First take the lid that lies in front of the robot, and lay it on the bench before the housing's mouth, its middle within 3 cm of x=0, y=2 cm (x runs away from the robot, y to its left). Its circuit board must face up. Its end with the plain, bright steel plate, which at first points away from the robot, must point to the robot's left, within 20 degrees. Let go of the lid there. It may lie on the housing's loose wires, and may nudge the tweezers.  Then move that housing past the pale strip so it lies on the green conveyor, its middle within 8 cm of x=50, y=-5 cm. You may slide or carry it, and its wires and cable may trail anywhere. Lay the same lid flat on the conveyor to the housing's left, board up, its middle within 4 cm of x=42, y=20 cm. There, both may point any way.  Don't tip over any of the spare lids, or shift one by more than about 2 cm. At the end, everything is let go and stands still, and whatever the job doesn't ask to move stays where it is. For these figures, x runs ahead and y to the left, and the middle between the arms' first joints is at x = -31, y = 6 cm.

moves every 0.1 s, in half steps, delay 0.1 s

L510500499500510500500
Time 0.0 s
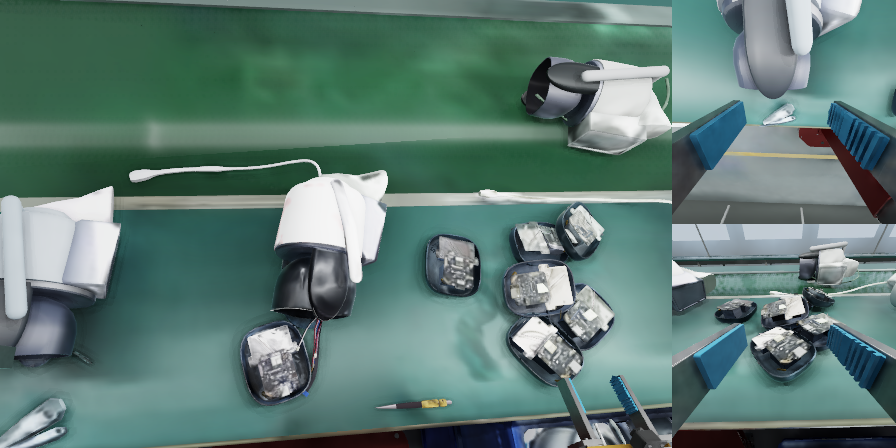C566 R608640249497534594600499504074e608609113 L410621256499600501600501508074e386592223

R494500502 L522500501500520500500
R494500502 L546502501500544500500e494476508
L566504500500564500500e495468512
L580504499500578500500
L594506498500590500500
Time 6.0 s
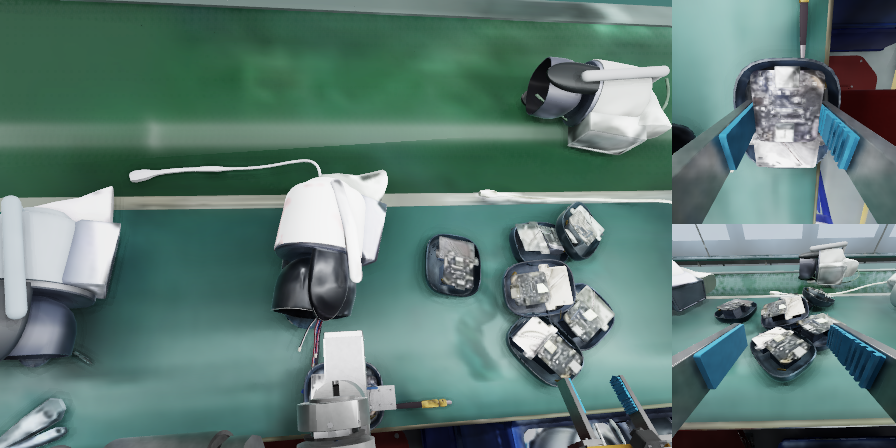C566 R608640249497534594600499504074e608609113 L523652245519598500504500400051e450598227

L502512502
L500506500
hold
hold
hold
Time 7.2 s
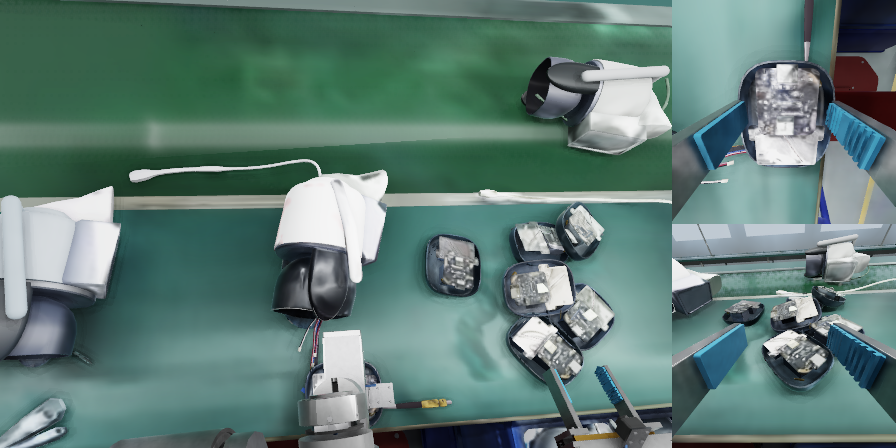C566 R600639254494536593600504505074e609615120 L523654245519598500505499400071e450600226

R410470563493494514492e535586616 L496484498
R406466565495492514494 L494478498501500488500
R408470563493494516500 L490472499501500478500
R406470557493494516495e458552630 L484478499500500464500
R405470550493492518500e461534622 L482482499501500452500e408588461
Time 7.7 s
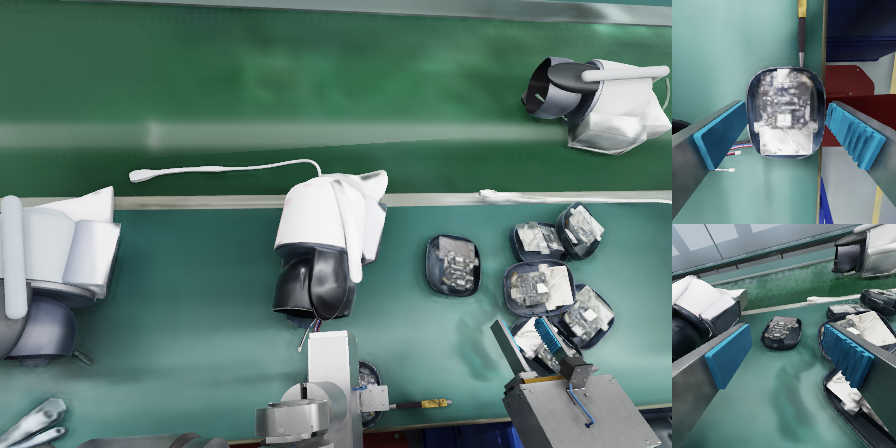C566 R577631270484541590598518509064e607634149 L522648245532595501504500400071e442604225

R409474545491492517500 L480486501503498448500e410598437
R407474541491492517500 L480490501501498446500
R405472540493492520494 L480490499501498448500
R407474543493492520494e468494592 L480492501501498452500
R407476541491492517495e478488595 L486494499500500466500e460540438
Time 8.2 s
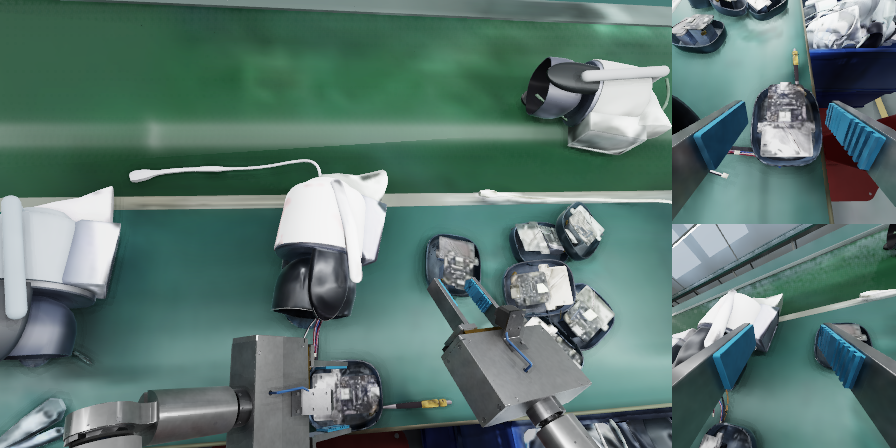C566 R551625282470544585592536514057e593638176 L517643245573568503504501400071e419624210

R407474541491492515500 L490498501497498478500e479524457
R418476535493494516500 L498498500499498490500
R428478532493494516500e488480563
R451486521495496510500e513486557
R473492514498498504500
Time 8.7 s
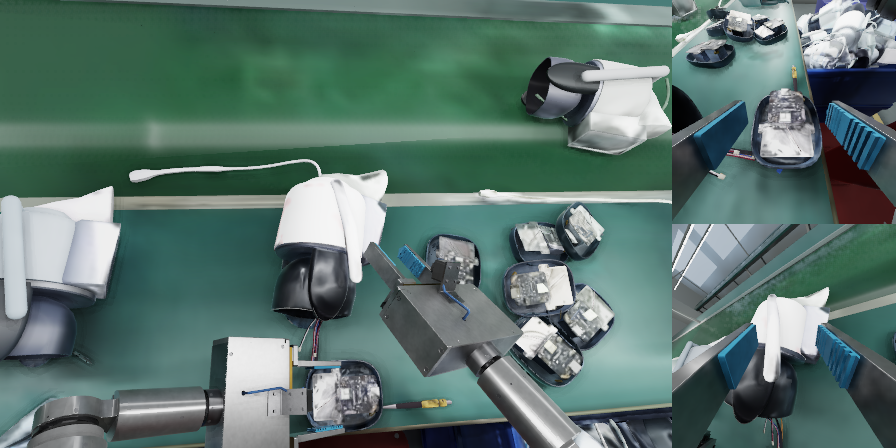C566 R529619291458545579584551516054e586634195 L515643245582557504505500400071e413630202

R488496507
R496498502e510498509
Re512500505
hold
hold
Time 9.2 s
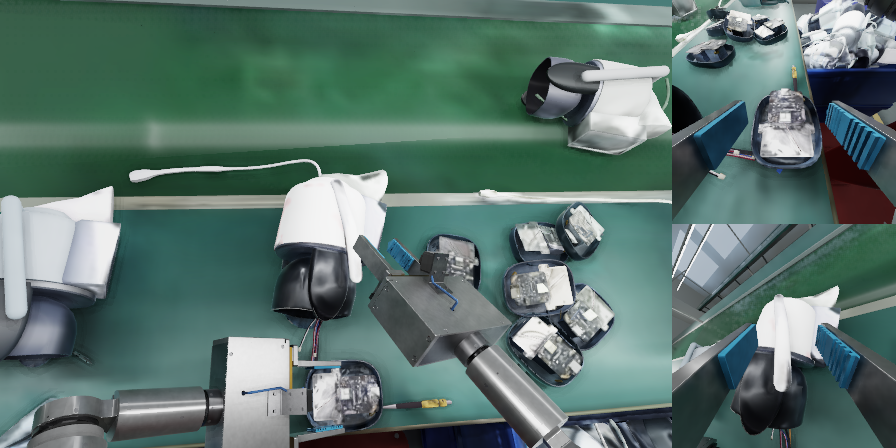C566 R526619293457545578584552516054e588632199 L515643245582557504505500400071e413630202

hold
R494506502
R488512505500498500500
R477522509500496502500e529498520
R471530512498496502500e533496524
R477530509
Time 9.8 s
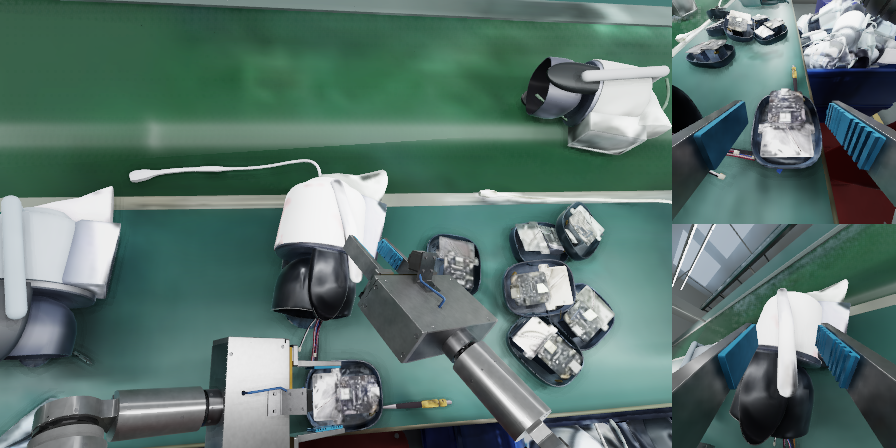C566 R523623294455545577583553517054e590632201 L515643245582557504505500400071e413630202

R482526501
R488518497e518500505
R494512498e523498513
R500506500500500498460
R500502500500500500460
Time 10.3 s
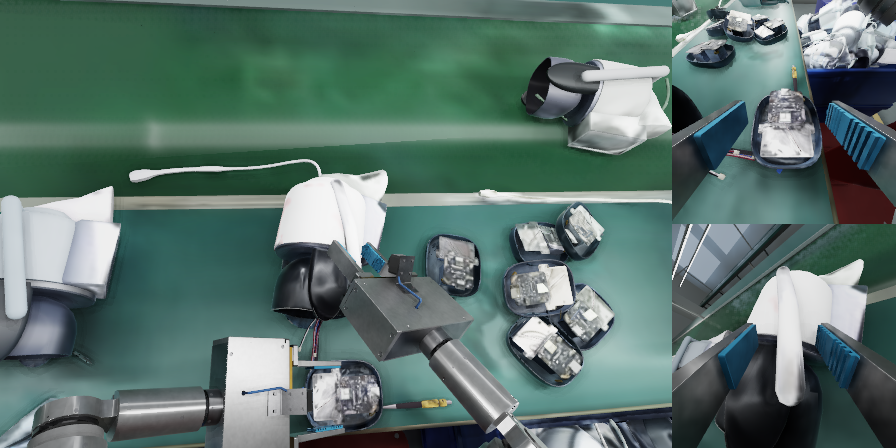C566 R518628294454546576583554518041e593632203 L515643245582557504505500400071e413630202

R500500500500500500471
R500500500500500500478
R500500500500500500479
R500500500500500500479
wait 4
R500494502
R502486504
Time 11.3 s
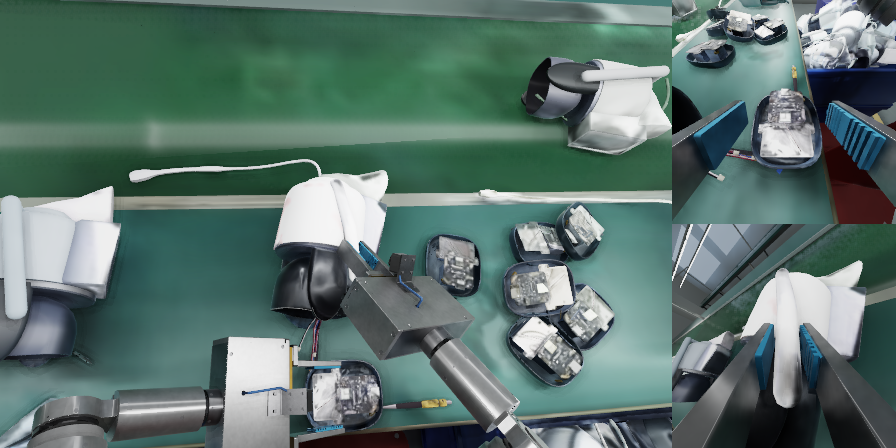C566 R519628294454546576583554517022e594632204 L515643245582557504505500400071e413630202

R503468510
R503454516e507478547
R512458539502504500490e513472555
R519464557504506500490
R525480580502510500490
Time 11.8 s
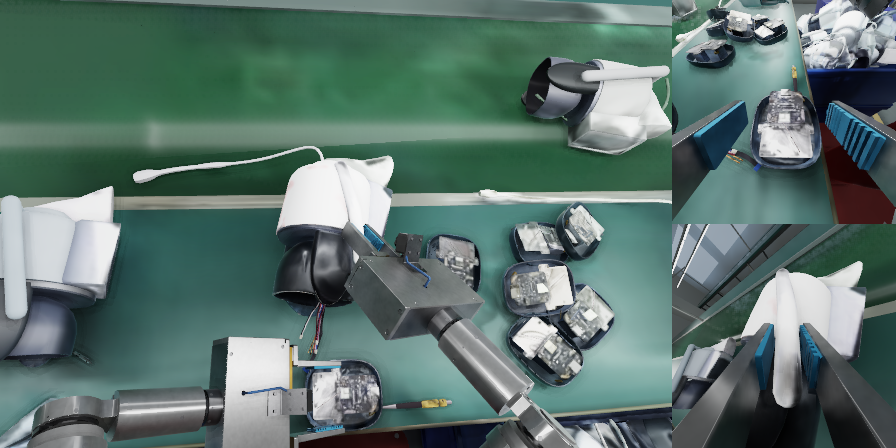C566 R520621300456547577583553516022e594627213 L515643245582557504505500400071e413630202

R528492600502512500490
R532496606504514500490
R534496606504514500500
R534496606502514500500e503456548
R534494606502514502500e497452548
